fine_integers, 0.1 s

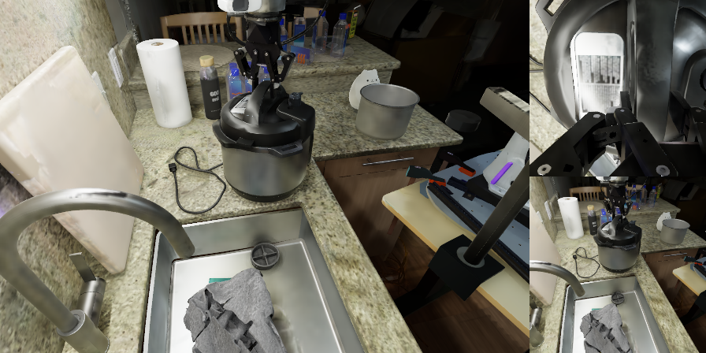R 571 -347 274, 0 0 -100, -67 74 0, 37. Camera 852 241 555, -33 -69 -64, -90 43 -1
57054,-34742,27439,-11361,29253,-28,3738

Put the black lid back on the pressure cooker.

57018,-34680,27244,-11404,29271,43,5516
